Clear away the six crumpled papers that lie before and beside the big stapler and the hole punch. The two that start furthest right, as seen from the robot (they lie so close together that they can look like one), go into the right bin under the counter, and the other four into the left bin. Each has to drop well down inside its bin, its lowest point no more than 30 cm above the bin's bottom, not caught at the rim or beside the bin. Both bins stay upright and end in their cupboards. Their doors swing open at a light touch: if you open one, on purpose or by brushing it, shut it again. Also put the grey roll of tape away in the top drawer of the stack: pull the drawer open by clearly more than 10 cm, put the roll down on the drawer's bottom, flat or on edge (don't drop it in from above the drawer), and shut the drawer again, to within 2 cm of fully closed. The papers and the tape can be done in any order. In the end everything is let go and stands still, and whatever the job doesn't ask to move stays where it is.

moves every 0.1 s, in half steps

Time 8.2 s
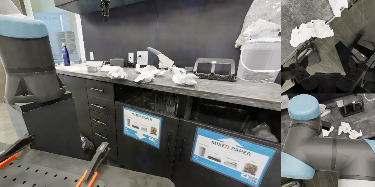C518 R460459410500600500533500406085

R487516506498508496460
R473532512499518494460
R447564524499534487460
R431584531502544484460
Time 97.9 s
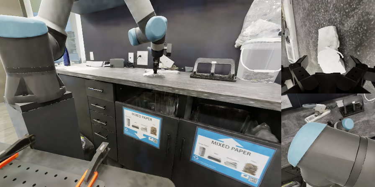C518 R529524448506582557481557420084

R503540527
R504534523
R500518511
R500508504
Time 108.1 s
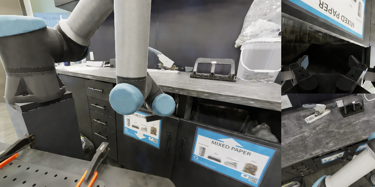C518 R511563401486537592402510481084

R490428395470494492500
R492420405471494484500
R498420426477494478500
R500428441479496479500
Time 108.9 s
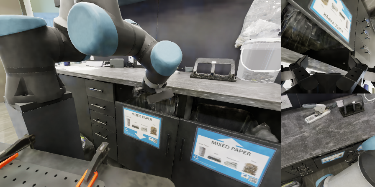C518 R510543381490558580406521473084

hold
hold
hold
hold
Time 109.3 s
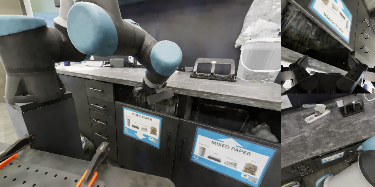C518 R510543380490558581406521473084

hold
hold
hold
hold
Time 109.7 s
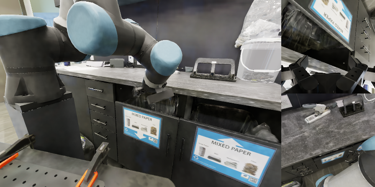C518 R510543380490558581406521473084

hold
hold
hold
hold
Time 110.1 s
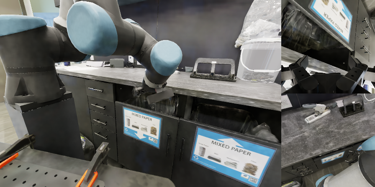C518 R510543380490558581406521473084

done
